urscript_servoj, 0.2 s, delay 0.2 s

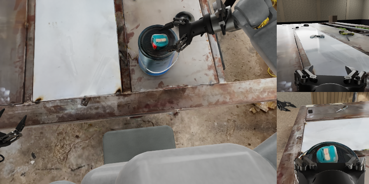R joints 31 24 -57 89 61 -22 -66, 510 -122 195, 9 83 -55, 99 -11 0, 87. L joints 92 -68 -102 -118 -23 31 77, 302 450 137, 89 -38 -26, -39 -92 -1, 89. Camera 117 9 848, 29 -3 -96, -11 -99 0
servoj([0.5419, 0.4243, -1.0016, 1.5598, 1.0613, -0.3768, -1.1468]) # right
rq_move(6) # right
servoj([1.6067, -1.1914, -1.7884, -2.0513, -0.4091, 0.5431, 1.3396]) # left
rq_move(0) # left

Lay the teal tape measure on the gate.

servoj([0.5294, 0.4237, -1.0056, 1.5646, 1.0616, -0.3639, -1.1377]) # right
rq_move(142) # right
